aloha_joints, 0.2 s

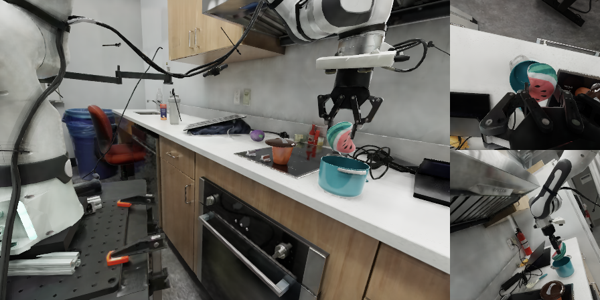R joints -8 27 -1 -93 1 120 -37, 671 -104 152, 0 1 -100, -46 89 0, 51. Camera 200 -465 233, 37 89 -26, 93 -37 5
[-0.133, 0.466, -0.026, -1.626, 0.015, 2.101, -0.641, 0.58]

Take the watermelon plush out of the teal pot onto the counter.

[-0.131, 0.481, -0.028, -1.588, 0.009, 2.066, -0.625, 0.13]
